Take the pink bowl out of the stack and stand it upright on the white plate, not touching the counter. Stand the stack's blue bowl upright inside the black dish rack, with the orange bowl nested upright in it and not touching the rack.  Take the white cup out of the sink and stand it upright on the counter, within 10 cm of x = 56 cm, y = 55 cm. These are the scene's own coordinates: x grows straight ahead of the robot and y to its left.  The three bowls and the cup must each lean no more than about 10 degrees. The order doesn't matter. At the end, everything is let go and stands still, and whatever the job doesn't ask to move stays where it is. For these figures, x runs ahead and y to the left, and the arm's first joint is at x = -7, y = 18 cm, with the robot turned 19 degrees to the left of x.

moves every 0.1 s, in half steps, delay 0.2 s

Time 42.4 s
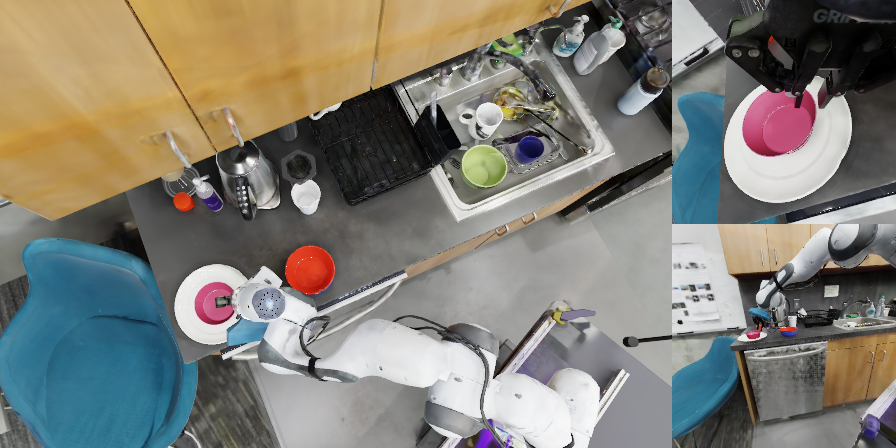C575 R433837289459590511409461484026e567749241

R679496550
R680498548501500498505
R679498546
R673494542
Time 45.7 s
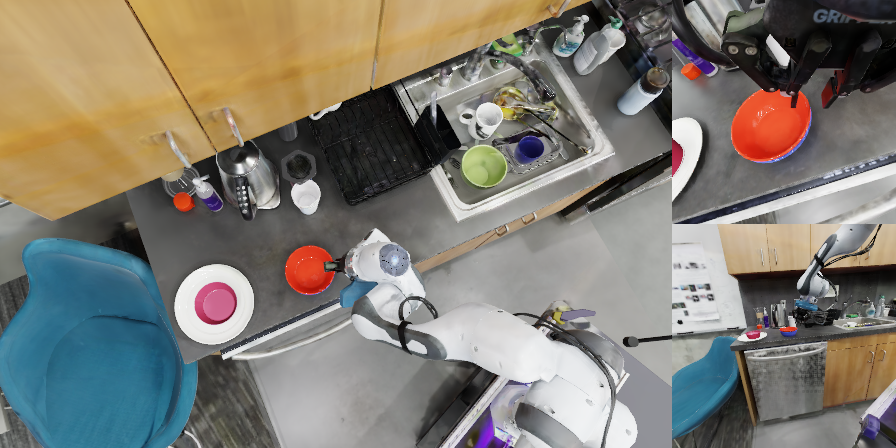C575 R502834311464592512407466484036e603719238

hold
R499518502
R494536505
R491548508
R486552510
R481550509
R479546508
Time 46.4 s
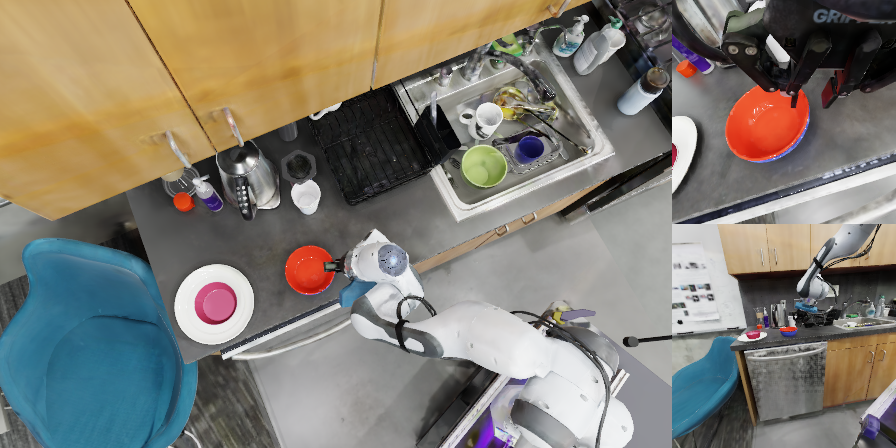C575 R502838312464593512407466485036e601721239

R477542507
R477540507
R482528505
R486516504
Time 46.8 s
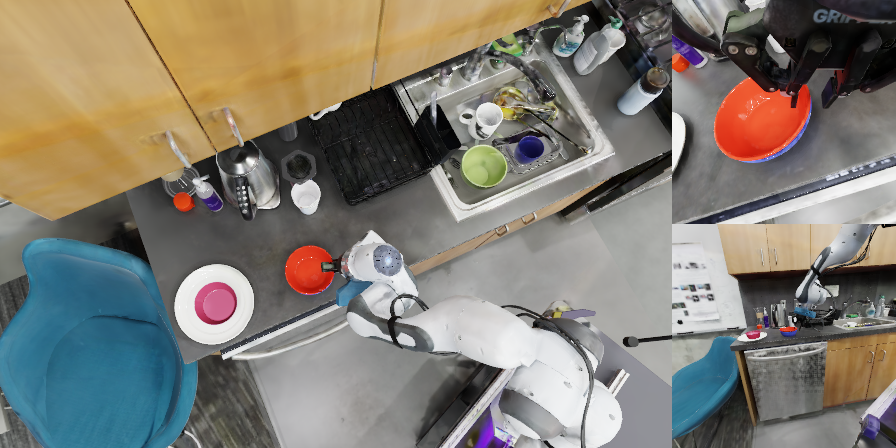C575 R500845313464593511407466485036e597724243

R491506501
R494500500
R494498498502498501465
R494498498502498501465
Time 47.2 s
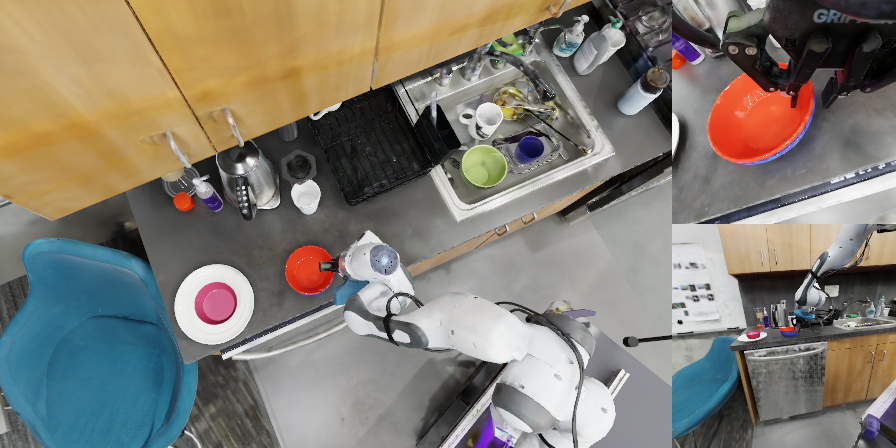C575 R499848314464593511407466485036e595726245

R497500497502498501467
R497500497500498500477
R501500498500498500488
R503502499500498500493
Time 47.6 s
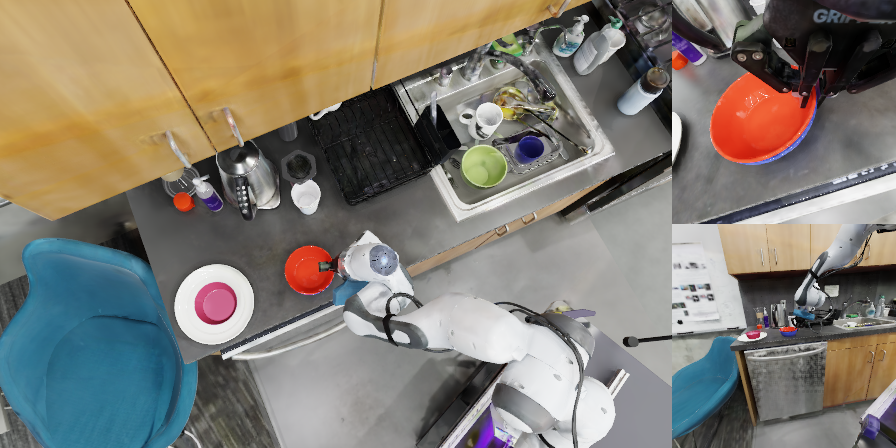C575 R498848314464593512407466485013e595726245

R503502499500500500494
R503502499500500500494
R503502499
R503502499
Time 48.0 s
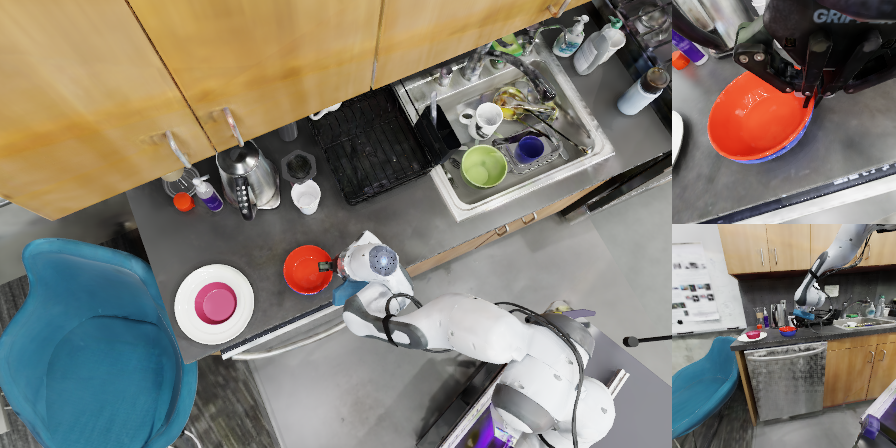C575 R498847314464592512407466484007e595725245

R503502499
R503502499
R509476497
R516450495
R525410493
R533374489
R535364484
R536368480
R534408479
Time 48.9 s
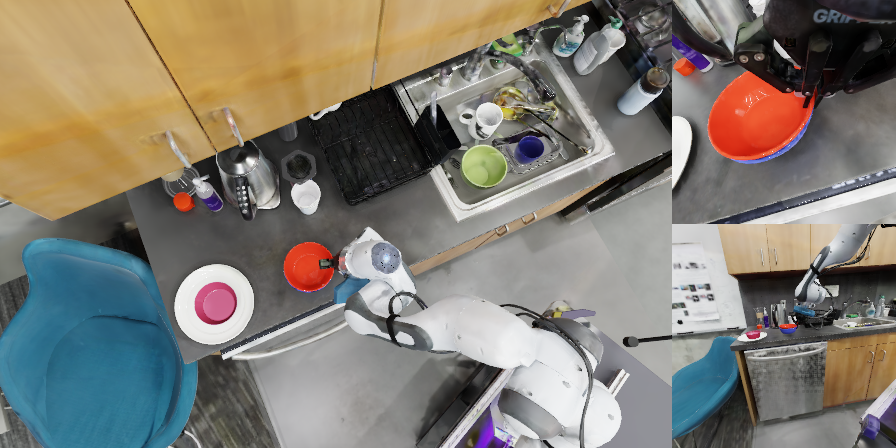C575 R498839315463592512408466484007e598723242

R529446482
R524474484
R518486489
R516488490
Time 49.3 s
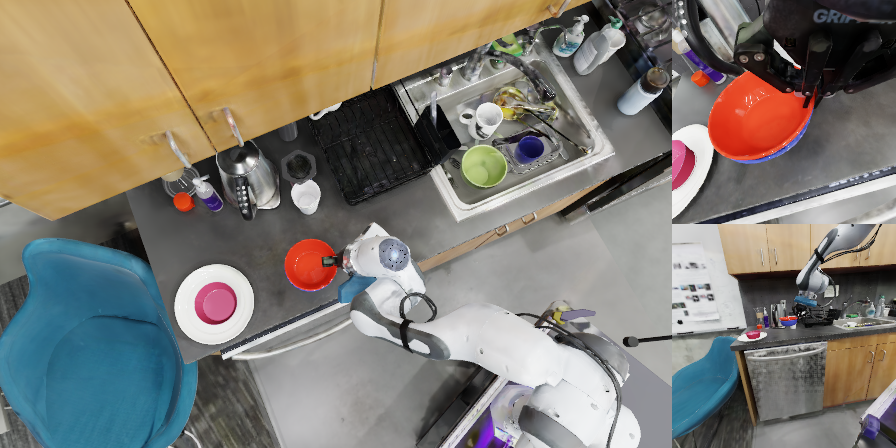C575 R501827313463592512408465483007e604718236

R513484492
R513482493
R510484495
R509488499
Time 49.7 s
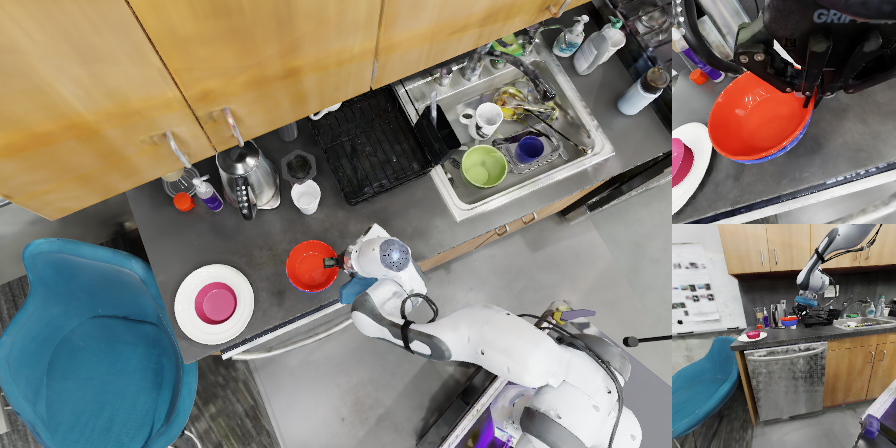C575 R501827313463592512408466483007e605718236

R506496500
hold
R499504502
R496504501
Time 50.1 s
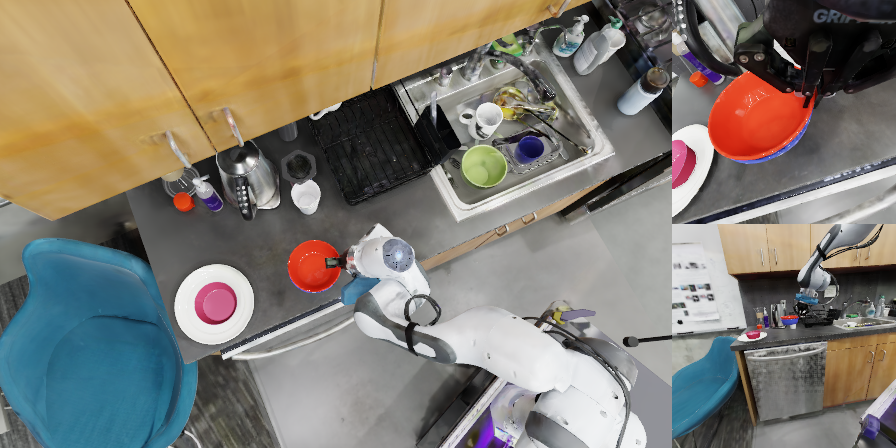C575 R503825312464592512407466484007e606717234

R496504501
R494502500
R495502503
R495502503
R497502503
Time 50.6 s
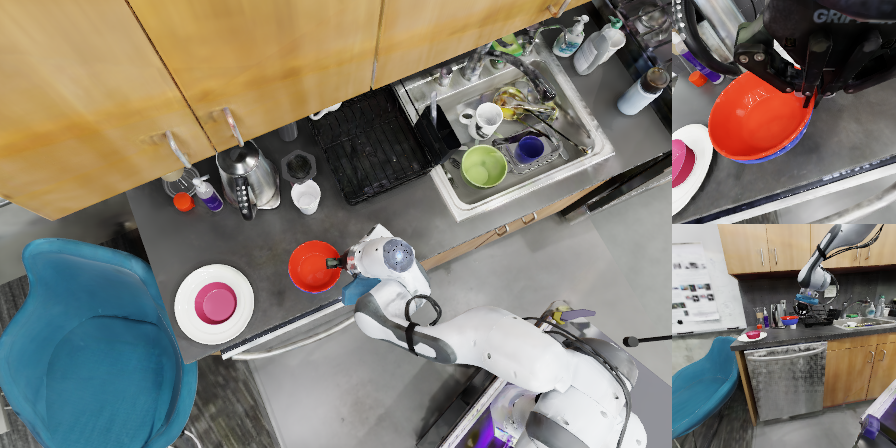C575 R503825312464592512407466484007e606717234

R497502503
R497502503
R497502503
R496502505
R496502505
R496500505
R496500505
R494498505
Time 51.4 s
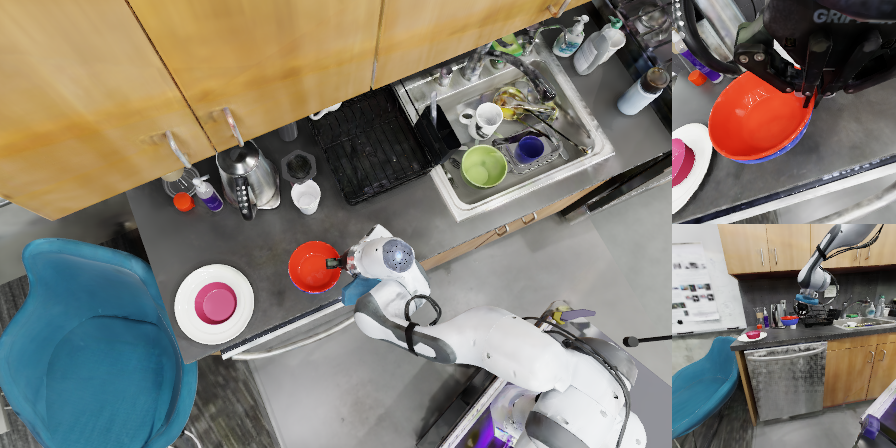C575 R503825312464593511407466484007e606717234

R495498503
R495498503
hold
hold
hold
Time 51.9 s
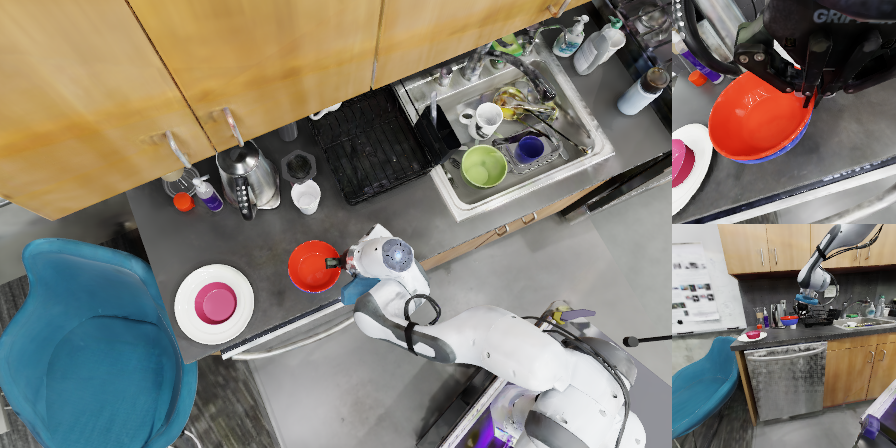C575 R503825312464593512407466484007e606717235

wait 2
R514478515
R529456528500502500494
R555424557500504500494
R577398575499504497494
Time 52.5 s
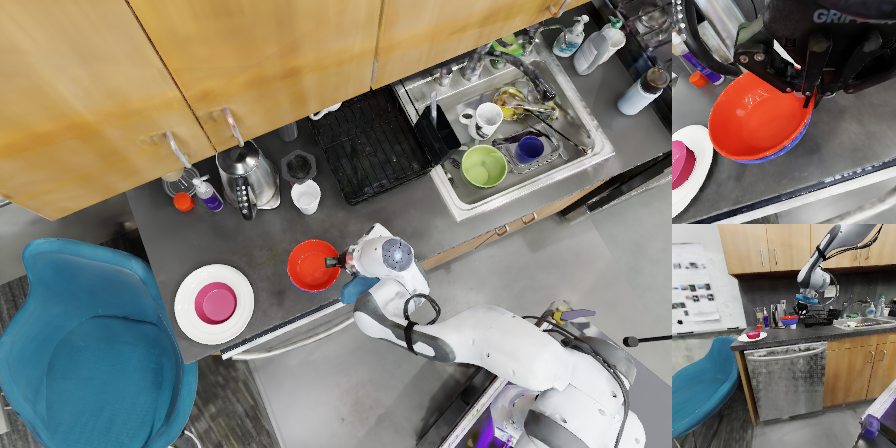C575 R503824313463592512407465485007e606717235

R594394601499504496494
R597402618
R590434635499502497494
R579464649
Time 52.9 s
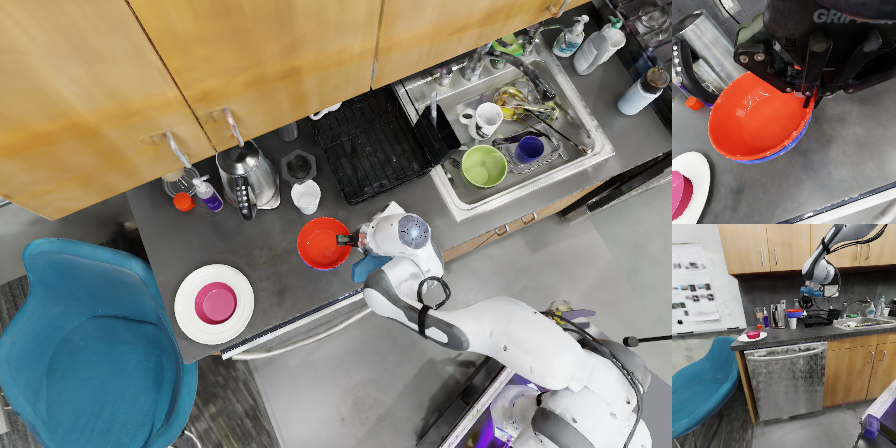C575 R512812327464592515407465489007e610716235

R566490657497500497494
R553504665
R545508669494500500494
R540508674493500502494
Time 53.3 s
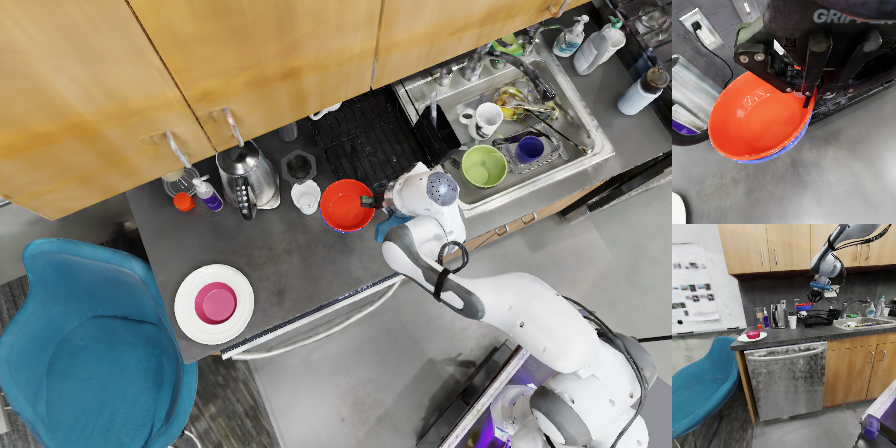C575 R526805350466592519406467492007e611718241

R538506673495500503494
R537504671
R524524644497496503494
R513544617496496505494
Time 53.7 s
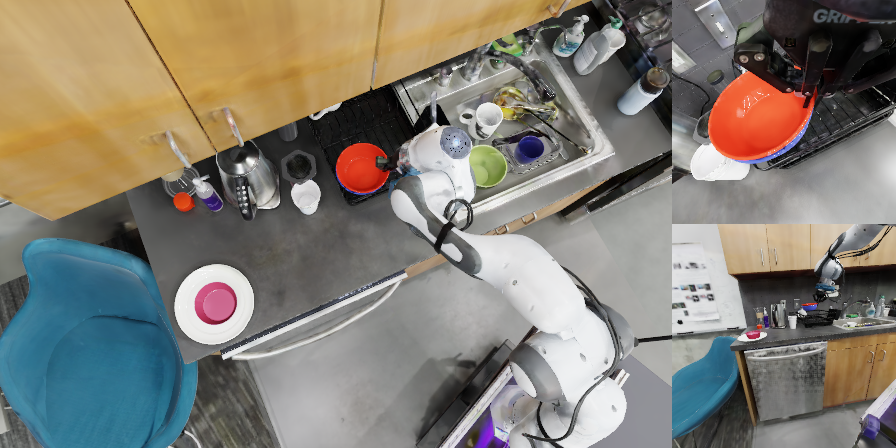C575 R536806375469593520405469496007e607726256

R496570574494494505494
R485588541494492505494
R480594517496492505494
R479594508498492506494
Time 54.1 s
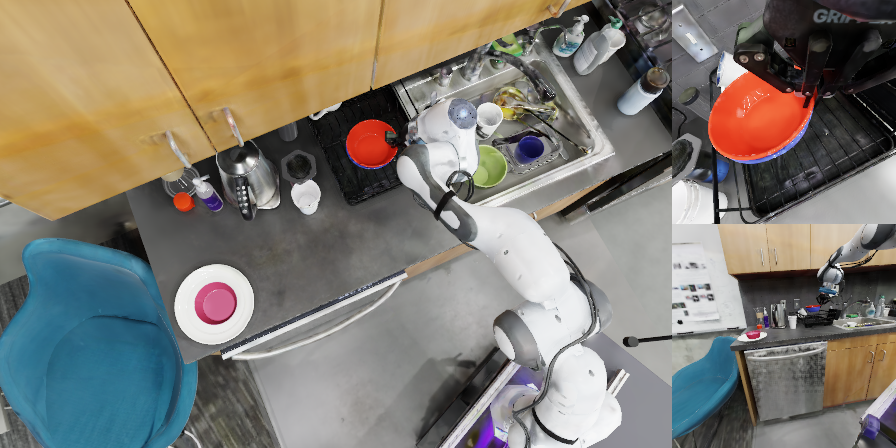C575 R542814392469593520405469498007e605737268

R480578502500494506494
R482566498500494506494
R485548495500494506494
R486536491500494506494
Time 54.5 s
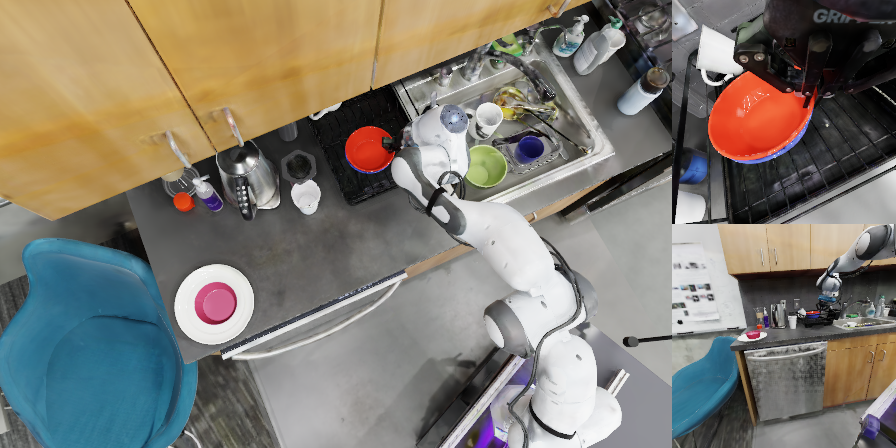C575 R541829395470593518405470497007e603743273

R488518490500494506494
R489508488501494504494
R492508487499494504522
R492508487499494504522
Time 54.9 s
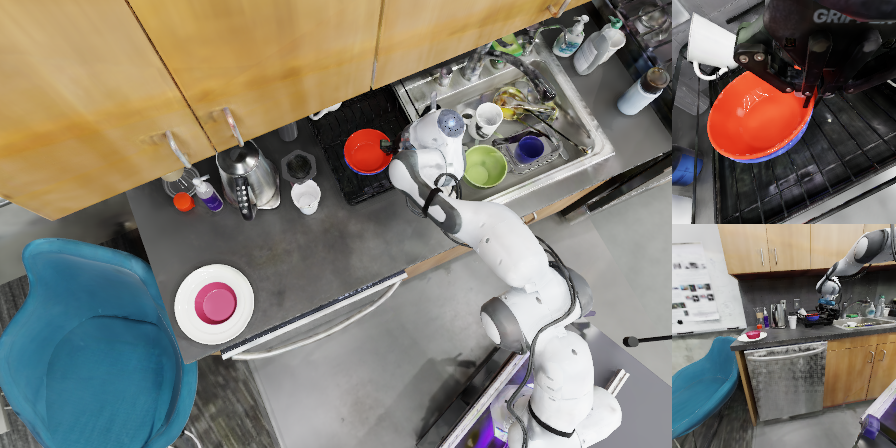C575 R541834396469593519405469497007e602746275

R492508487499494504521
R492506487499494504511
R493506487
R497504491
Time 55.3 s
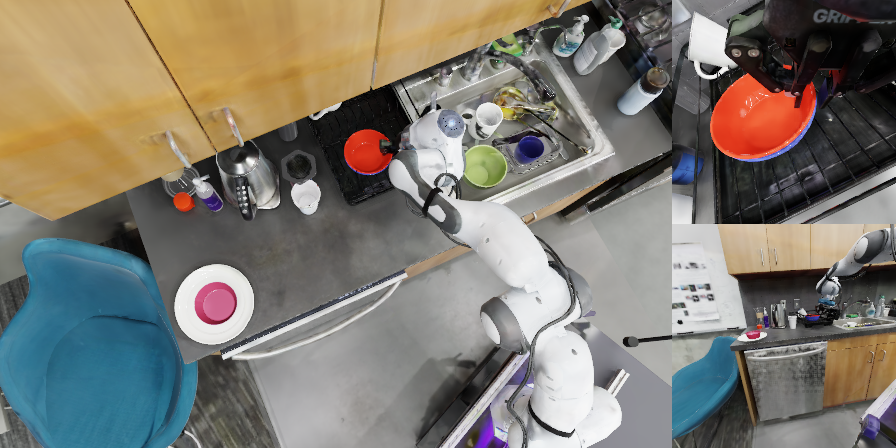C575 R540834395468593518405468496028e602746275

R498502493
R499498496
R499496496
R499496497
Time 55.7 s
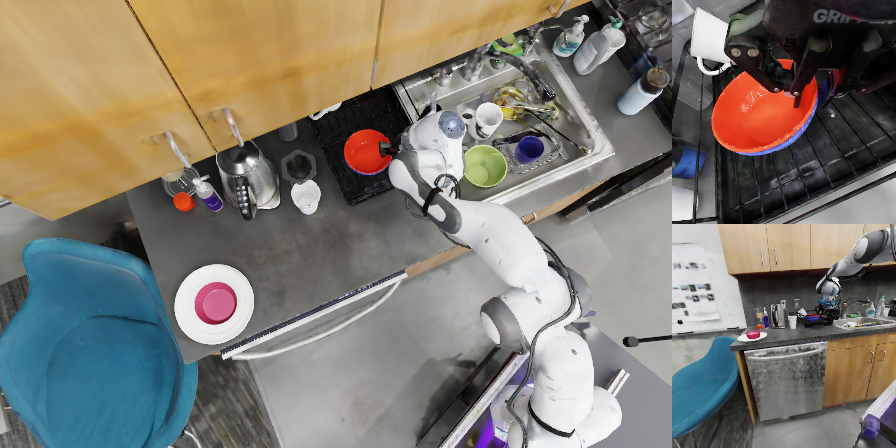C575 R540835394467593517406467495029e602746275

R499496497
R501496498
R503496499
R503496499
R503498497
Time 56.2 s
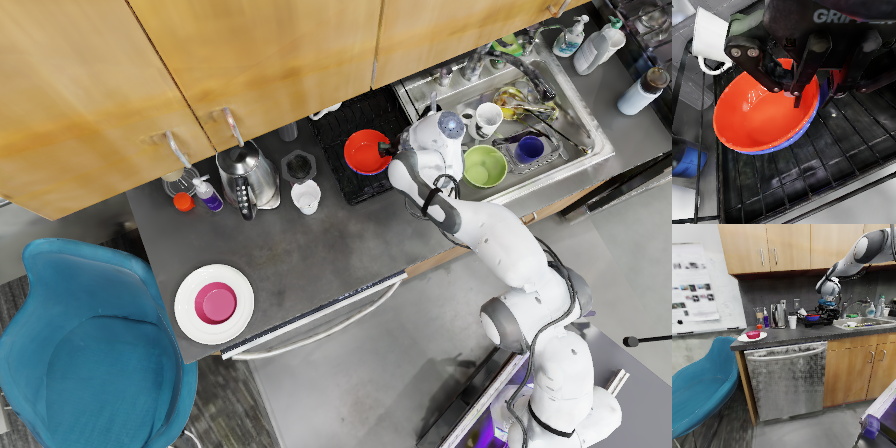C575 R539835394466593517406467494029e602746275

R503500497
hold
hold
hold
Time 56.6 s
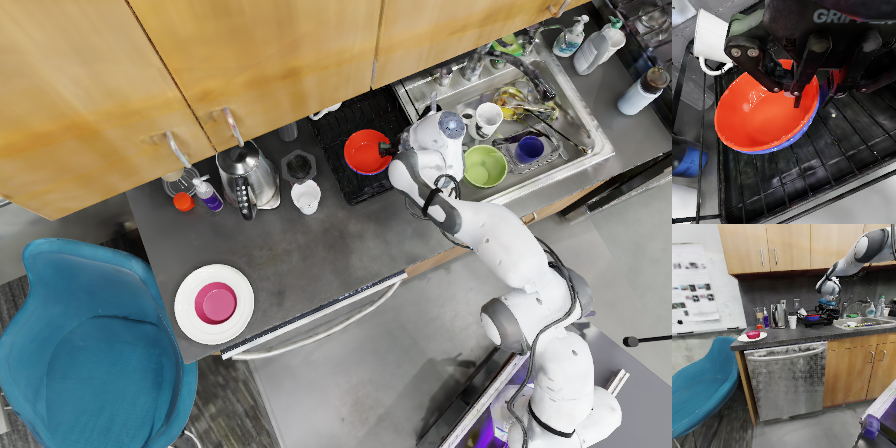C575 R539835394466593517406467494029e602745275

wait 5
R508474496
R517450493
R523410488
R527382481
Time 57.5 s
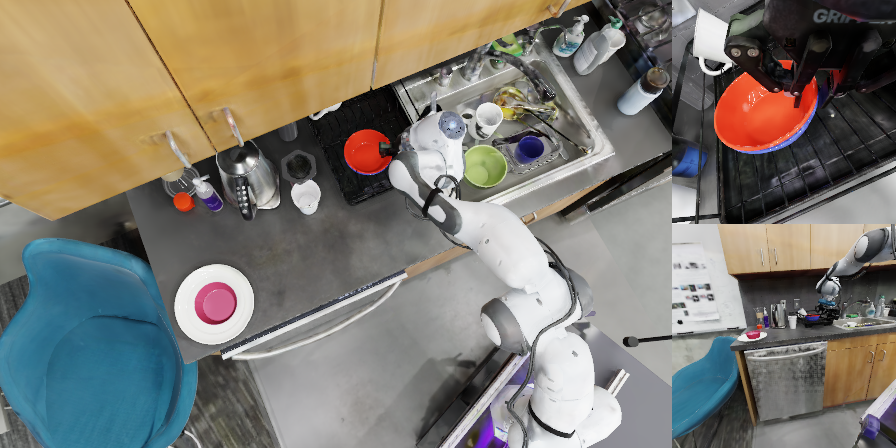C575 R540834394467593518406467494029e602745274

R545358476496502499500
R562348476497504497500
R610388484509514486500
R649432494519526474500
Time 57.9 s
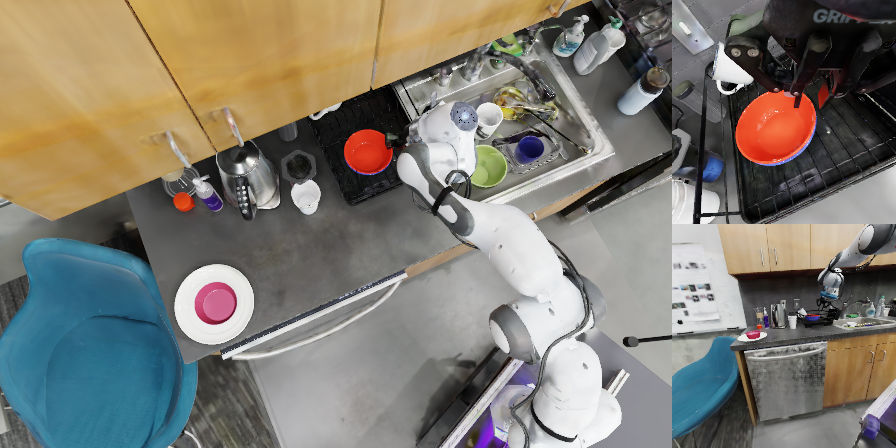C575 R543816394466592520406466494029e605738269

R678482499525532466500
R684508501530536463500
R682520503532536464500
R680520502532534466500
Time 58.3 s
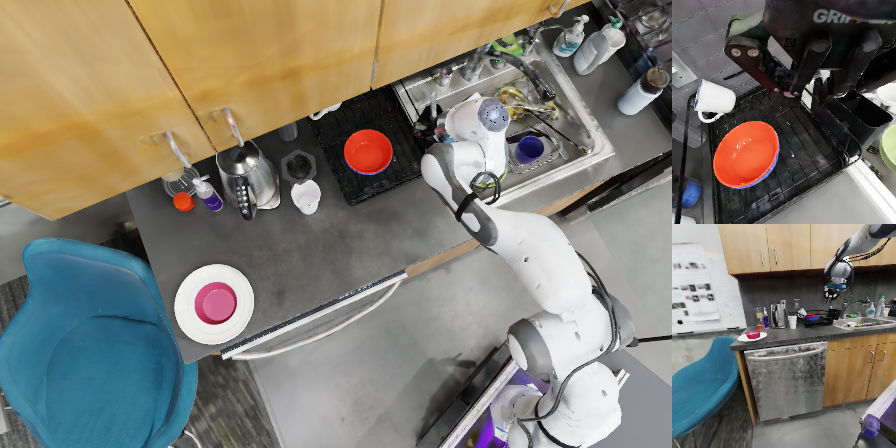C575 R565803396479592533403476504029e610729261

R670528512534534467500
R665538522534534467500
R644564541524524476505
R622588559516512484505
